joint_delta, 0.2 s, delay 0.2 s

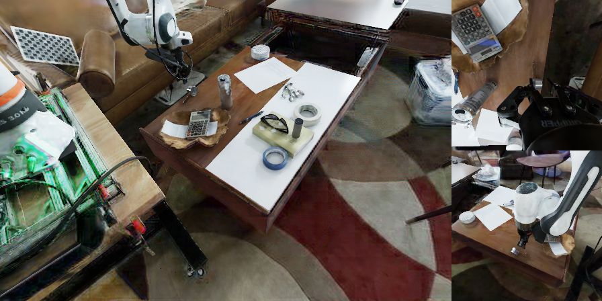R joints 19 62 7 -102 -22 163 27, 512 278 130, -1 0 -100, -26 96 0, 39. Camera 159 -586 726, 32 53 -79, 77 -62 -10

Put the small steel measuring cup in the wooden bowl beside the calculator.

R512542494551496493498499
